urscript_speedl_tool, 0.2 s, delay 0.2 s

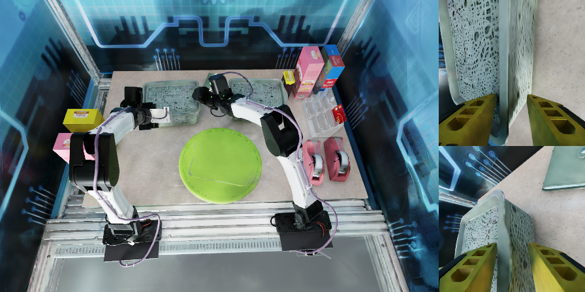R -68 843 709, -60 56 57, 72 69 8, 41. L -246 840 601, 20 80 57, 9 57 -82, 41. Camera 931, 2 87 48, 100 -2 0

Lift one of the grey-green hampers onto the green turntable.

speedl(in_tool([-0.004, -0.002, 0.005, -0.02, 0.01, -0.01]), a=5) # right
rq_move(255) # right
speedl(in_tool([-0.004, -0.004, 0.004, -0.01, 0.01, 0.00]), a=5) # left
rq_move(255) # left
